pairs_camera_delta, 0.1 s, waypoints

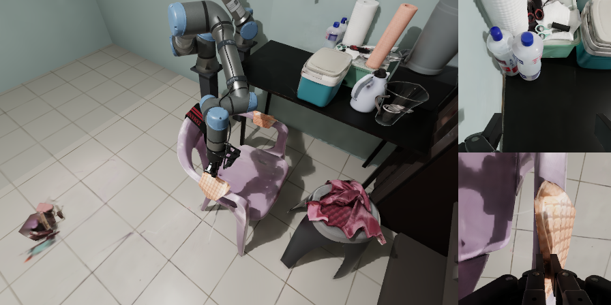R -64 94 979, -8 71 70, -46 59 -66, 9. L 446 -941 1233, 39 78 49, -61 62 -50, 88. Camera 802, 1 -63 -78

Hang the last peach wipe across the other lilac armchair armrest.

R: position x=+8 y=-4 z=+18 rotation rx=-5.4 ry=-2.5 rz=+1.9 grip=-9
